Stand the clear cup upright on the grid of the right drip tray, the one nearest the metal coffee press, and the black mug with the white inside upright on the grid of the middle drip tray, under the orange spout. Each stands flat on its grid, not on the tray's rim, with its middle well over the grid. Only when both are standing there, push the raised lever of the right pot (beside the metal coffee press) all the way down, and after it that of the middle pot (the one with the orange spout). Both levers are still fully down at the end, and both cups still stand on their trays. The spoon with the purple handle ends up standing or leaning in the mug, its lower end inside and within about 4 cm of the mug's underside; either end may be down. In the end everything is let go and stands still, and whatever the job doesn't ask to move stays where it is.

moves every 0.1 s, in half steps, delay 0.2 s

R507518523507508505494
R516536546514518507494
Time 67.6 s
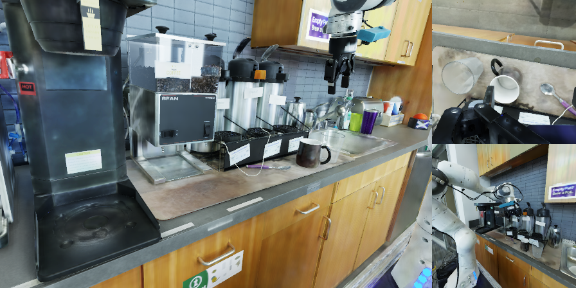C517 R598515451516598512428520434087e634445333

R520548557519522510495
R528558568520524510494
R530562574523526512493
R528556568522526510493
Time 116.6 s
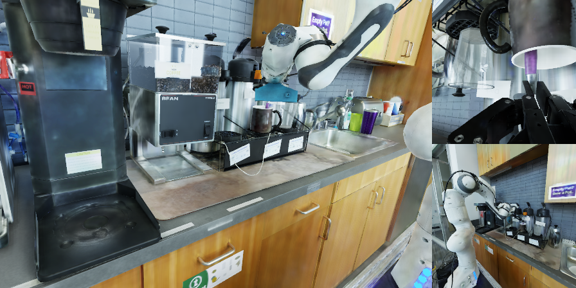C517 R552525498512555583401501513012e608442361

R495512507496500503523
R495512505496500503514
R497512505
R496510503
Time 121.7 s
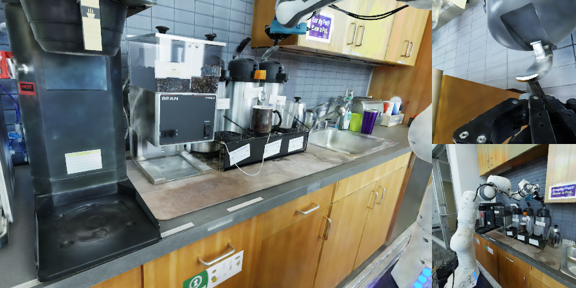C517 R565471552503560580400500503000e608451393

R522570461506502501500
R522562459
R520554461
R517540466
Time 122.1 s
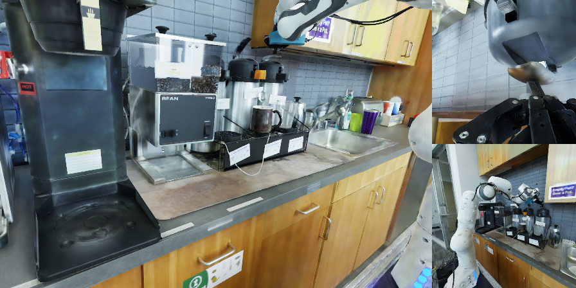C517 R566481551503559580400500504000e609451392

R514530469
R510528471
R511532473
R509532476
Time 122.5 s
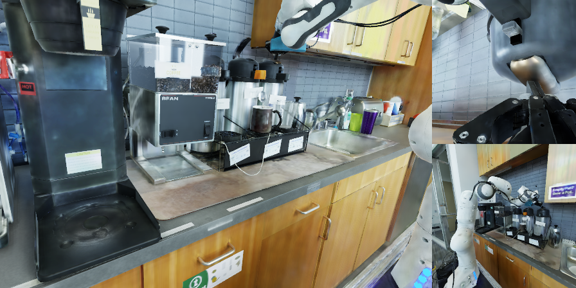C517 R567484550503558581400500504000e609450390

R509532476
R507486464
R504440450
R481408428
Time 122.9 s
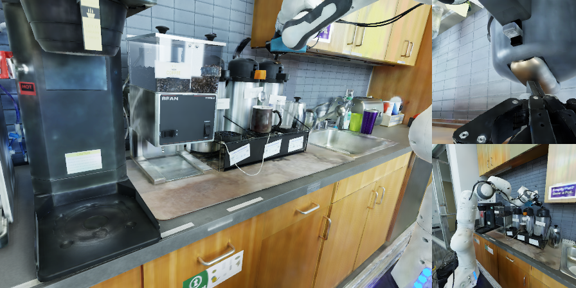C517 R567484550503557582400500504000e609449389

R459386410
R437402413500496498500
R427426425500490498500
R429450441500486498500
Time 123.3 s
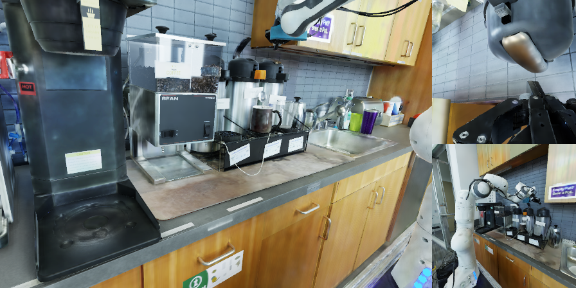C517 R561469541502557582400499503000e609447383

R453474463498488498500
R451480471500486498500
R443478473500482498500
R428474470500478498500
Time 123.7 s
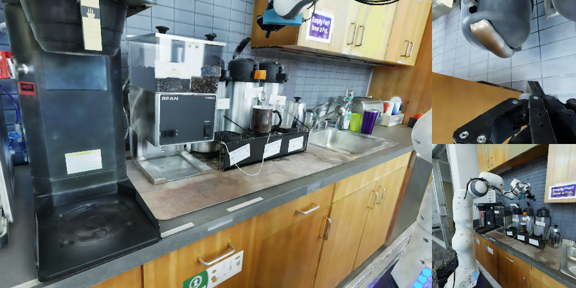C517 R550463534497557582400500496000e608445379

R439476474500482500500
R435488475502488500500
R432500475502492500500
R419510476500494498500
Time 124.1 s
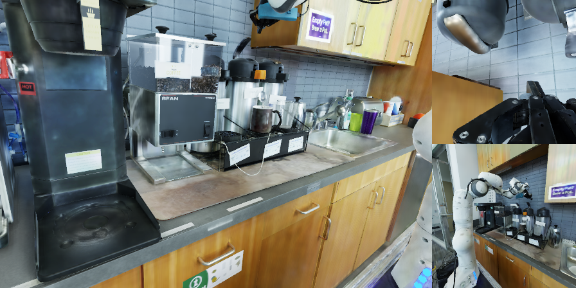C517 R540459530489558581401500486000e607446379

R439508484
R462528496
R484548503
R504566499504506499500
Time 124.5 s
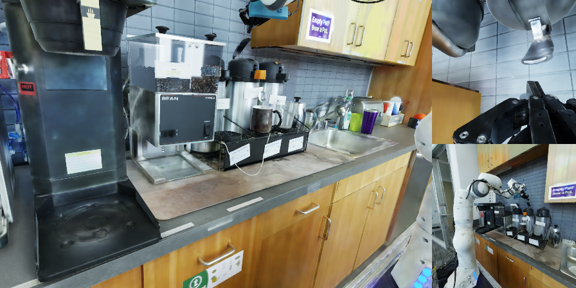C517 R529462526485559579402500481000e605446379

R514576487506504501500
R521576473507502503500
R529576463507502503500
R535568460506502501500
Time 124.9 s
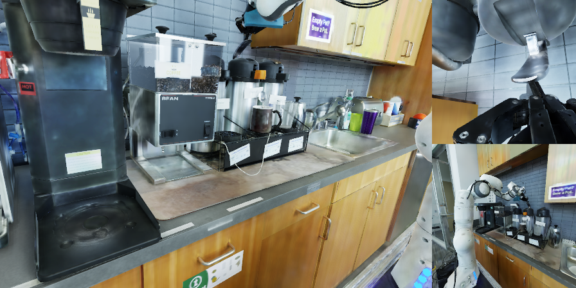C517 R528472526487560579401501483000e604446380

R535560460506502501500
R530546465506502501500
R524536470
R519528476
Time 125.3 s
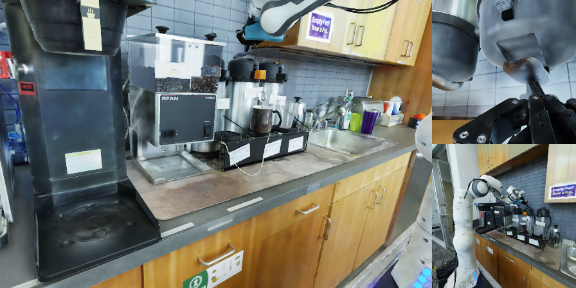C517 R530481524487559579401501483000e605445378

R518530478
R516530480
R516530480
R523488465500500502514
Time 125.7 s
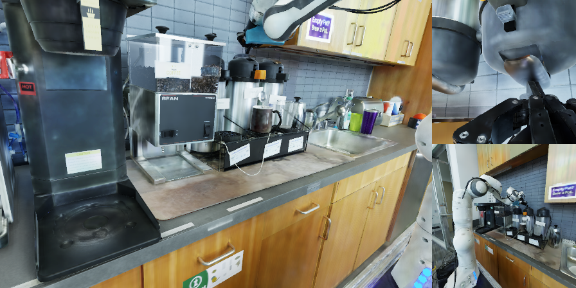C517 R530481523487558581401501483000e606445377

R528444449500500502506
R542434426500500502540
R557436409500500500535
R563456399500502498538
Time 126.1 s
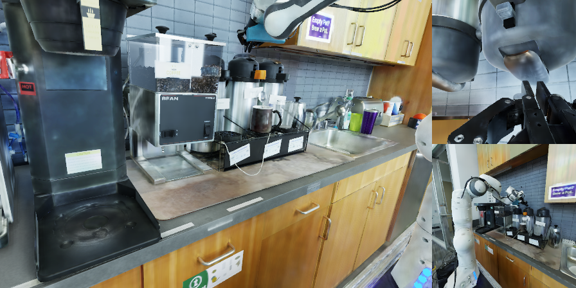C517 R531476521486557581401499483009e607444373

R557480412500502498529
R555492419500502498540
R548498429500500498540
R544500436498500498540
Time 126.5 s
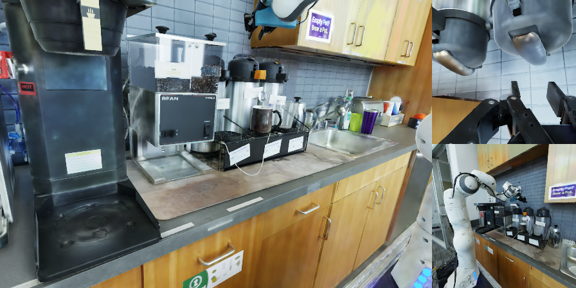C517 R536468511486557581401500483046e611441363

R541500442498500498532
R536502448500500498522
R531502455500500500513
R528504459
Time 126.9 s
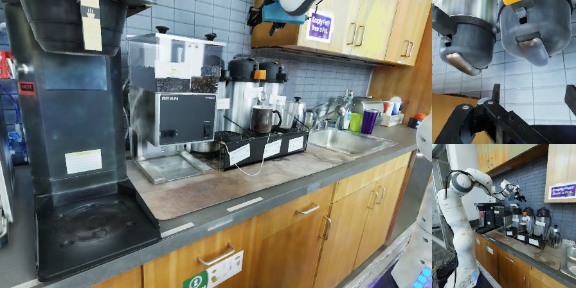C517 R540466505486557581401500483083e613441356

R527504462
R527504464
R527504464
R524506466
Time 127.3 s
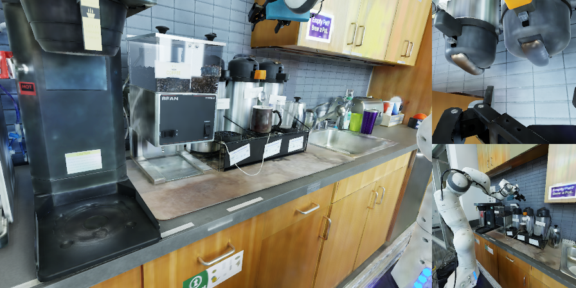C517 R542465502486557581401500483087e615441353

R521508471
R517508476
R516510480
R517510482
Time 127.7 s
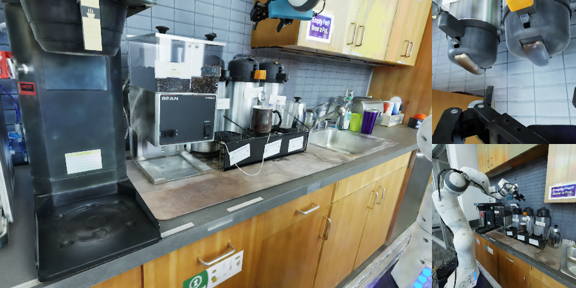C517 R543465500486557581401500483087e616441350

R513508483
R508504488
R502500491
hold
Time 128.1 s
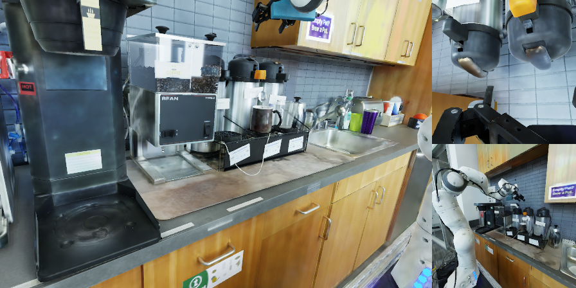C517 R545466498487558581401500484087e617441349

hold
R497498505
R497498507
R497498507
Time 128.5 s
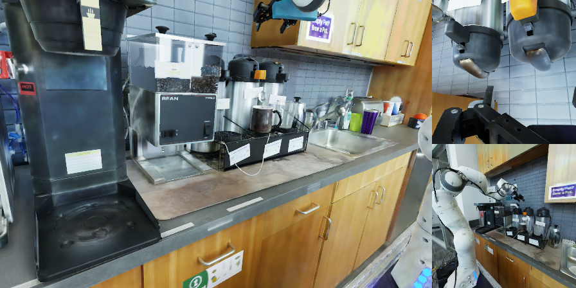C517 R546466497487558581401500484087e617441347

R495498505
R495498505
R495498505
R495500505
R497500505
R497500505
R497500505
R499500504
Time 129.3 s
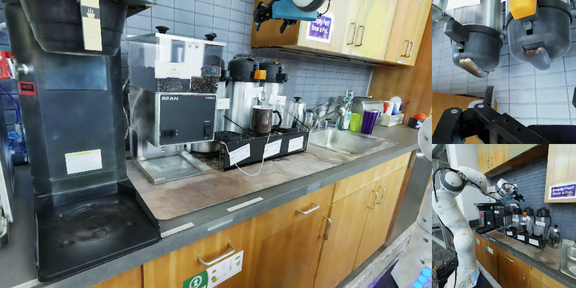C517 R545466497486557581401500483087e617441348

R499498504
hold
R500496502
R500496502
